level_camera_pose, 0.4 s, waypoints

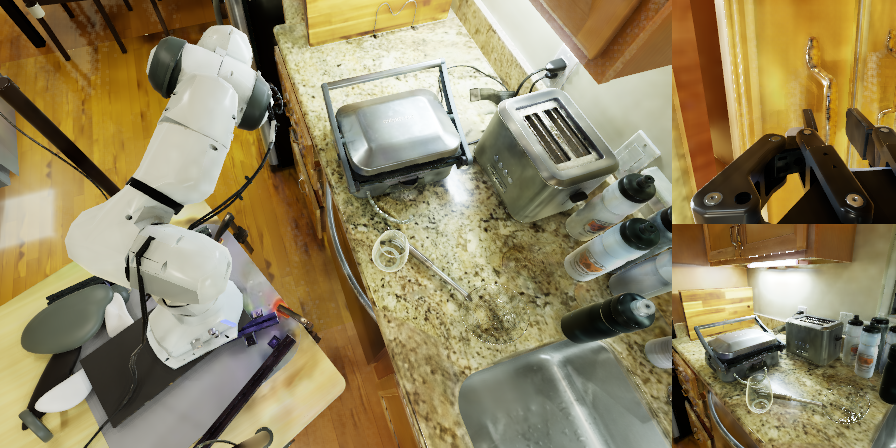R -191 980 915, 72 66 20, -63 75 -19, 26. Camera 871, 0 90 43, 100 0 0
R452745479572566520437575481026

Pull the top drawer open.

R454749481571567522436574480026
